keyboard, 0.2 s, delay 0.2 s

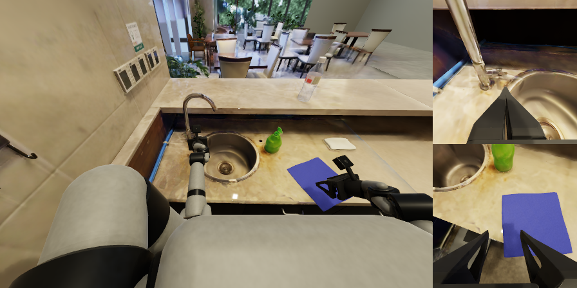R 440 509 276, -21 76 61, 94 0 33, 59. L -107 548 584, -9 34 93, 100 1 9, 0. Base. Camera 629, 0 72 70, 100 0 0

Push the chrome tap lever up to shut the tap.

R> x1 L> a1
